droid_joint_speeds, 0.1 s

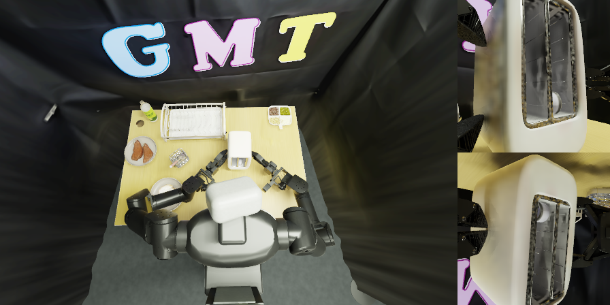R joints 12 -30 3 -96 75 -39 -19, 429 -134 163, 69 72 1, -3 2 100, 3. L joints -28 49 -81 -106 -45 24 28, 441 7 165, 73 -68 2, 3 0 -100, 92. Camera 35 6 1287, 34 0 -94, -3 -100 -1

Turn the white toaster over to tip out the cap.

[-0.12, 0.06, 0.12, 0.17, 0.37, 0.10, -0.42, 0.96, 0.07, -0.10, -0.02, 0.18, -0.25, 0.20, 0.23, 0.00]
